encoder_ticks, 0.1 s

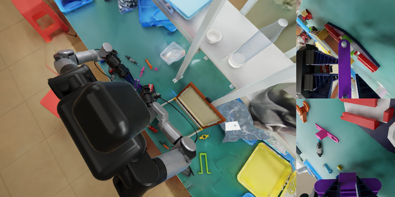R joints -55 -27 88 -101 -8 28 74, 255 181 72, 26 74 -62, -60 -38 -70, 22. L joints 6 54 -11 -78 128 74 -23, 228 241 81, 14 -88 -45, 55 45 -71, 33. Camera 118 -109 1044, 13 19 -97, 81 -58 0
1424,1743,3048,901,1962,2364,2886,22,2121,2664,1917,1165,3507,2885,1785,33

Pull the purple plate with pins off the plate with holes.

1424,1743,3048,901,1962,2364,2886,0,2118,2660,1911,1161,3501,2876,1779,34
